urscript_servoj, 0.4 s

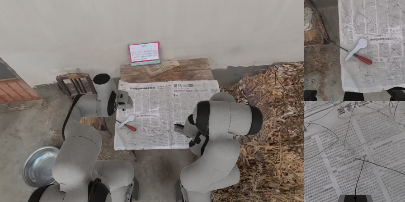R joints 9 11 -18 -168 -62 182 120, 288 -202 43, 4 -3 -100, -36 -93 1, 1. L joints 0 -39 0 -158 0 121 45, 337 230 314, 3 -1 -100, 0 -100 1, 78. Camera -139 -2 1208, 51 3 -86, 2 -100 -2
servoj([0.1587, 0.1877, -0.3076, -2.9369, -1.0786, 3.1836, 2.0897]) # right
rq_move(252) # right
servoj([-0.0078, -0.6744, 0.0086, -2.7512, -0.0060, 2.1045, 0.7887]) # left
rq_move(0) # left

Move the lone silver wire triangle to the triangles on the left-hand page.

servoj([-0.0295, 0.1308, 0.1155, -2.9139, -0.6655, 3.0687, 1.7733]) # right
rq_move(255) # right
